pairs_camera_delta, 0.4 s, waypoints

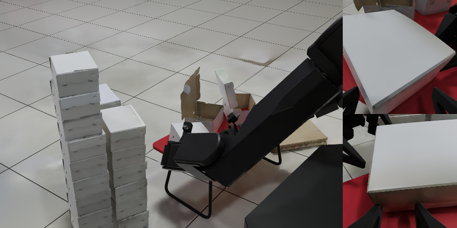R 149 118 1501, -93 37 -5, -23 -47 85, 35. L 63 124 1444, 28 -6 96, 95 16 -26, 80. Camera 871, -1 -87 -49

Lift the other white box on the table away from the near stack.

R: position x=-2 y=+7 z=-16 rotation rx=-0.1 ry=-0.6 rz=+0.0 grip=+1 | L: position x=+8 y=+15 z=-7 rotation rx=-0.9 ry=+0.9 rz=-0.2 grip=-4
